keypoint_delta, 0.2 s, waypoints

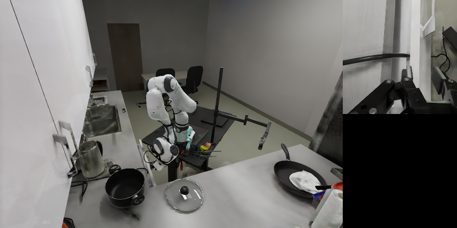R -135 958 975, -46 81 36, 88 36 32, 33. Camera 967, 0 45 89, 100 0 0

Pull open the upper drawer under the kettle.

R501479463527527473522516470
